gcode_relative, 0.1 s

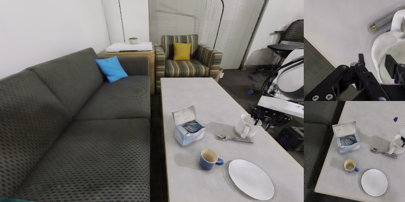R 609 -110 85, -2 1 -100, 79 61 -1, 39. Camera 282 464 511, 83 -13 -55, -17 -99 -2

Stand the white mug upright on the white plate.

G91 G1 X0.0 Y0.0 Z0.0 A0.0 B0.0 C0.0 S0.0
